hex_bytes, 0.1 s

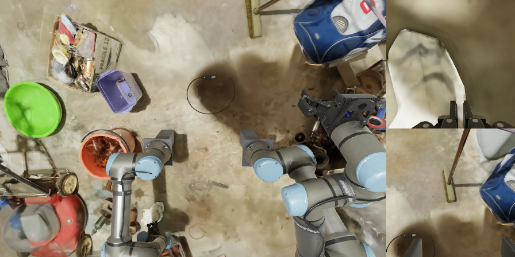R 352 670 -54, -2 87 50, 100 1 2, 87. L -362 1366 -1136, 10 99 8, 58 0 -82, 9. Camera 1442, -5 97 -26, 100 5 0

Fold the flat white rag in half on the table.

8008008008008008000138017F07F57FB80D7FBFE9
